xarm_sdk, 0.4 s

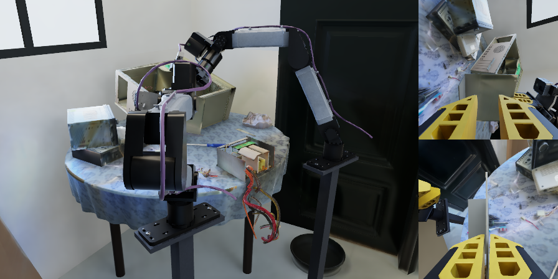R 331 77 236, -5 75 -66, 88 -28 -39, 2. L 238 213 233, 95 -15 -28, 22 -29 93, 20. Camera -597 677 490, 75 -57 -35, -61 -80 0
right.set_servo_cartesian([331.5, 77.0, 235.5, -149.4, -40.3, 51.2])
right.set_gripper_position(20)
left.set_servo_cartesian([238.1, 212.6, 232.7, 106.5, -14.1, 76.6])
left.set_gripper_position(182)

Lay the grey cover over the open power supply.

right.set_servo_cartesian([278.7, 46.7, 284.6, -185.8, -45.5, 78.7])
right.set_gripper_position(0)
left.set_servo_cartesian([245.8, 301.0, 223.7, 114.6, -18.4, 81.2])
left.set_gripper_position(178)
